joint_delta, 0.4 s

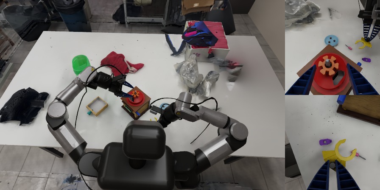R joints -76 -81 43 -129 68 -77 93, 276 -101 107, 4 41 -91, 92 -36 -13, 11. L joints -108 73 -92 -75 -16 -67 -14, 441 71 218, -1 -84 -55, -100 0 1, 61. Camera -130 -32 1051, 55 3 -83, 5 -100 0

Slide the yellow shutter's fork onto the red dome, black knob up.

R426519546554474494458489 L521535508459521531512501
